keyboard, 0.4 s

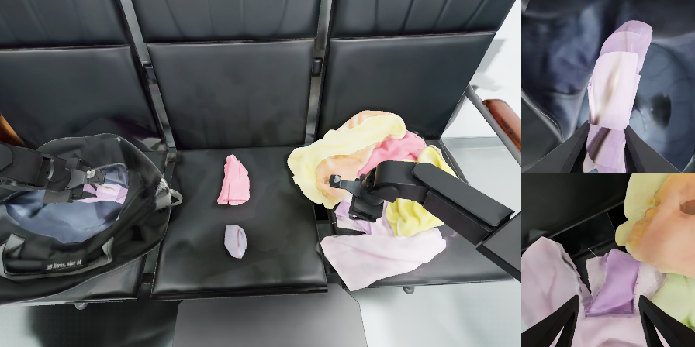R 260 602 248, -9 100 3, 36 0 93, 60. L -431 533 271, 16 96 23, 2 23 -97, 31. Base. Camera 695, 0 86 51, 100 0 0

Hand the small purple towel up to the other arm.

L> d3 f54 k1 q1 x31
